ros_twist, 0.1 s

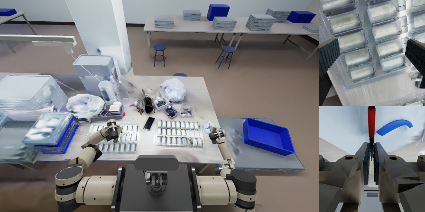R 614 -550 35, 67 -7 -74, 12 99 1, 4. L 425 328 152, 16 7 -98, 97 -22 14, 75. Camera -104 0 1184, 65 -1 -76, 0 -100 2

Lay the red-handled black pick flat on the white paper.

right_twist: {linear: {x: 0.004, y: 0.000, z: -0.006}, angular: {x: 0.00, y: 0.00, z: 0.00}}
right_gripper: {position: 0.018}
left_twist: {linear: {x: 0.000, y: 0.000, z: 0.000}, angular: {x: 0.00, y: 0.00, z: 0.00}}
left_gripper: {position: 0.076}
